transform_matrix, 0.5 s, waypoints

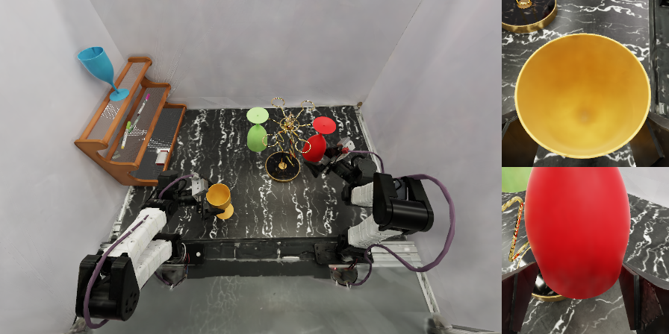R 346 -229 144, 74 68 2, 68 -73 -3, 88. L 173 139 115, 17 -95 -25, -98 -18 4, 79. Camera -126 8 851, 51 2 -86, 0 -100 -3
right matrix: 0.009 0.678 0.735 0.346 -0.038 -0.734 0.678 -0.229 0.999 -0.034 0.019 0.144; gripper: 0.088
left matrix: 0.081 -0.983 0.167 0.173 -0.241 -0.182 -0.953 0.139 0.967 0.037 -0.251 0.115; gripper: 0.079

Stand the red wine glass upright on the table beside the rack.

right matrix: -0.030 0.668 0.743 0.362 -0.031 -0.744 0.668 -0.226 0.999 -0.003 0.043 0.155
left matrix: 0.089 -0.984 0.155 0.171 -0.233 -0.172 -0.957 0.139 0.968 0.050 -0.244 0.114; gripper: 0.088
